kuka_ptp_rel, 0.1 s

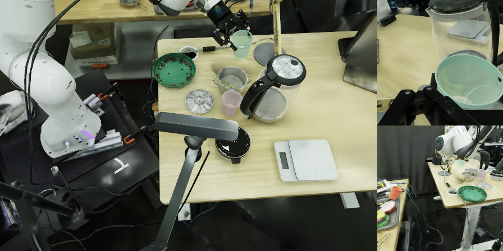R joints 19 29 -12 -108 -71 112 -34, 647 -131 188, 17 -91 -37, -97 -10 -20, 73. Camera 108 -578 836, 26 38 -89, 83 -55 1

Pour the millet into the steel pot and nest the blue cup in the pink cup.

PTP_REL {A1 -0.07, A2 0.38, A3 0.19, A4 0.54, A5 0.26, A6 -0.60, A7 -2.44}
GRIP(32.4)
